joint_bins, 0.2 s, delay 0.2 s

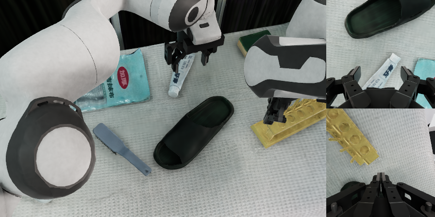R joints 27 -3 -38 -144 1 134 54, 417 -326 153, -13 7 -99, -92 36 14, 2. L joints -10 65 -47 -55 39 102 78, 626 -180 121, -10 1 -100, -15 99 2, 74. Camera 100 -11 849, 48 -9 -87, -18 -98 0

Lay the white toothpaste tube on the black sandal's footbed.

125 128 125 129 124 132 111 1 133 126 127 120 131 137 155 222
